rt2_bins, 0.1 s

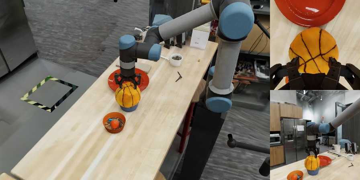R 422 226 147, 0 0 -100, -92 -38 0, 60. Camera -32 1098 1051, 31 -66 -68, -90 -43 0

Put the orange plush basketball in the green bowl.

0 128 128 128 128 128 128 0
